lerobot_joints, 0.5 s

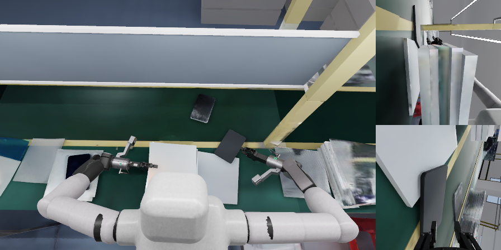R joints 1 83 -42 -85 -48 -37 -30, 386 -323 78, 54 72 -45, 25 37 89, 30. L joints -32 62 73 -79 -87 50 -76, 274 144 111, -14 -99 0, 0 0 100, 60. Camera -17 -6 1175, 45 -1 -89, 1 -100 1
{"right_j1.pos": 0.8, "right_j2.pos": 83.4, "right_j3.pos": -41.7, "right_j4.pos": -84.7, "right_j5.pos": -48.5, "right_j6.pos": -37.4, "right_j7.pos": -30.3, "right_grip.pos": 42, "left_j1.pos": -31.9, "left_j2.pos": 61.9, "left_j3.pos": 72.5, "left_j4.pos": -78.5, "left_j5.pos": -87.5, "left_j6.pos": 49.9, "left_j7.pos": -76.2, "left_grip.pos": 85}

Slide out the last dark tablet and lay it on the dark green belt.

{"right_j1.pos": 2.9, "right_j2.pos": 75.0, "right_j3.pos": -42.7, "right_j4.pos": -77.2, "right_j5.pos": -57.8, "right_j6.pos": -40.5, "right_j7.pos": -32.4, "right_grip.pos": 43, "left_j1.pos": -31.9, "left_j2.pos": 61.9, "left_j3.pos": 72.5, "left_j4.pos": -78.5, "left_j5.pos": -87.5, "left_j6.pos": 49.9, "left_j7.pos": -76.2, "left_grip.pos": 27}
